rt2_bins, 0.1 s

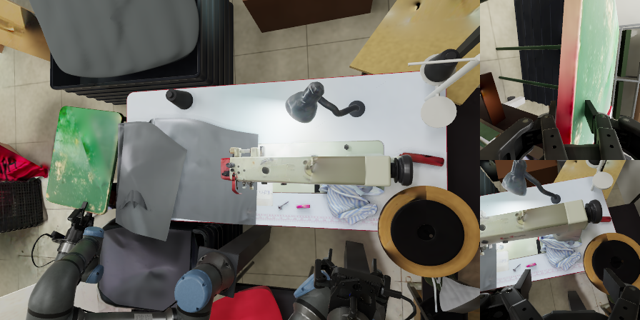R 265 -187 415, 46 1 -89, -3 -100 -3, 88. L 136 891 -14, 86 10 -50, 50 7 86, 38. Camera 464 -140 1218, -3 29 -96, 13 -95 -29

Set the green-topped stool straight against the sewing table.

0 128 128 128 128 128 128 0 127 124 128 128 128 130 255
